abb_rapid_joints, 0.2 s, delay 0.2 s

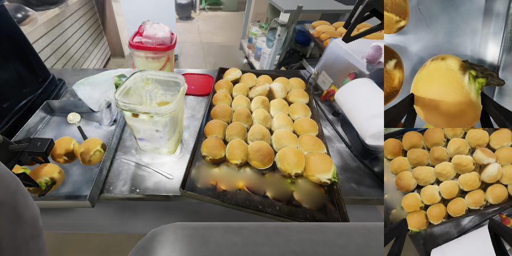R joints -69 70 -33 -102 19 52 -87, 523 -293 348, 21 36 -91, 87 -50 0, 89. L joints -75 81 -100 -72 19 -27 -53, 331 470 50, 3 -26 -96, -100 -9 0, 63. Torso joints 709. Base. Camera 65 61 500, 70 0 -71, 0 -100 0
T_ROB_R: MoveAbsJ [-68.7,70.2,-32.9,-101.7,19.0,52.3,-86.7], vmax, fine, tool0;
T_ROB_R: g_MoveTo 89.2;
T_ROB_L: MoveAbsJ [-75.2,80.7,-100.0,-71.6,18.7,-26.6,-53.1], vmax, fine, tool0;
T_ROB_L: g_MoveTo 62.6;
Set_torso [709.5];
Set_base [0.0,0.0,0.0];

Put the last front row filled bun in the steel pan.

T_ROB_L: MoveAbsJ [-74.7,80.3,-100.0,-71.2,18.7,-26.6,-52.8], vmax, fine, tool0;
T_ROB_L: g_MoveTo 79.0;
